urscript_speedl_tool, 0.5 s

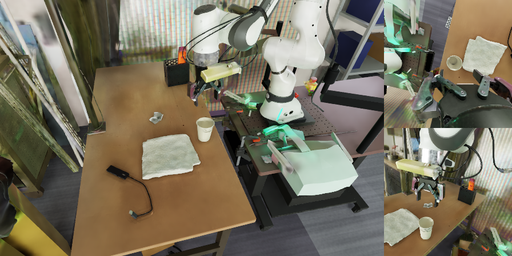R 57 560 745, 6 100 -8, -88 1 -47, 87. Camera 764, 0 69 73, 100 0 0

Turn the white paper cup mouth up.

speedl(in_tool([-0.002, 0.001, 0.000, 0.00, 0.00, 0.00]), a=5)
rq_move(1)
